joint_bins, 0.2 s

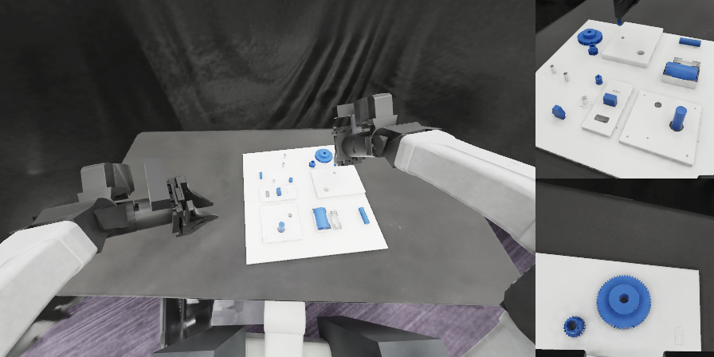R joints 8 116 91 -24 0 0, 506 -176 85, 65 10 -75, 15 -99 -1, 10. L joints 11 89 61 -35 61 61, 344 182 130, 37 -82 -43, -91 -41 0, 35. Camera 157 37 547, 54 1 -84, -4 -100 -4

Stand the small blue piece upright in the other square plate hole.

138 123 123 123 128 126 0 128 128 128 128 128 128 120
